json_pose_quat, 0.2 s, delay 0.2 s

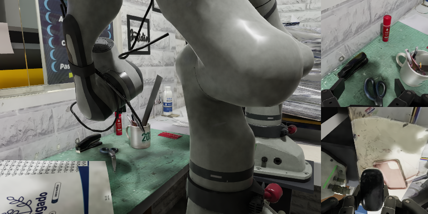R 92 -430 125, -60 9 -79, 7 -98 -16, 39. L 510 -26 154, 48 -53 -70, -75 -67 0, 87. Camera -121 631 372, 50 -84 -20, -86 -51 0
{"right": {"position": [0.092, -0.430, 0.125], "rotation": [0.066, -0.945, -0.060, 0.314], "gripper": 0.039}, "left": {"position": [0.510, -0.026, 0.154], "rotation": [0.156, 0.841, -0.378, 0.353], "gripper": 0.087}}

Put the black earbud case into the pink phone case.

{"right": {"position": [0.070, -0.435, 0.127], "rotation": [0.062, -0.940, -0.069, 0.329], "gripper": 0.000}, "left": {"rotation": [0.156, 0.841, -0.378, 0.354], "gripper": 0.088}}
